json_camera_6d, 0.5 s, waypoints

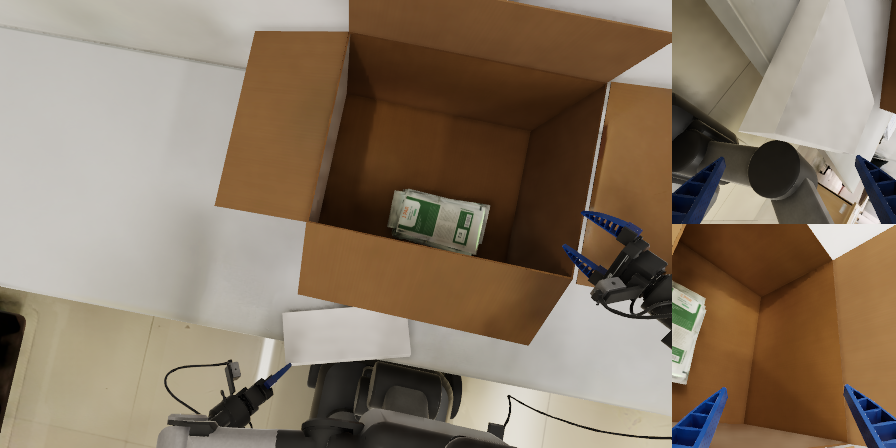R 481 16 936, -59 -59 55, 4 -71 -71, 90. L -153 427 1350, 65 -39 65, 41 -55 -73, 100. Camera 1450, -2 -8 -100
{"right": {"position": [0.481, 0.016, 0.936], "rotation": [-0.808, 0.391, -0.441, 0.044, -0.706, -0.707], "gripper": 0.090}, "left": {"position": [-0.153, 0.427, 1.350], "rotation": [-0.642, -0.742, 0.194, 0.408, -0.545, -0.732], "gripper": 0.100}}

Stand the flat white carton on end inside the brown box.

{"right": {"position": [0.481, 0.016, 0.936], "rotation": [-0.808, 0.391, -0.441, 0.044, -0.705, -0.707], "gripper": 0.090}, "left": {"position": [-0.149, 0.447, 1.392], "rotation": [-0.806, -0.589, 0.059, 0.199, -0.363, -0.910], "gripper": 0.100}}
